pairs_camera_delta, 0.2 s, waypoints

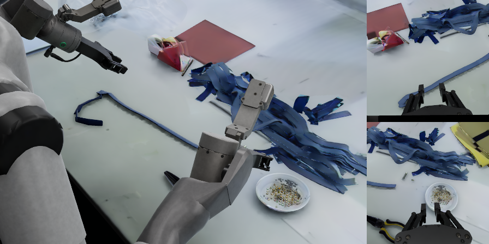R 139 65 1063, 37 3 93, 89 27 -36, 17. L -152 -136 1320, 64 31 70, 45 59 -67, 31. Camera 871, 0 -78 -63

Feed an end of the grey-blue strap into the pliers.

R: position x=-14 y=+11 z=+9 rotation rx=-1.5 ry=-7.3 rz=-6.1 grip=-12 | L: position x=-14 y=+12 z=+7 rotation rx=-1.1 ry=-0.9 rz=+8.3 grip=-1
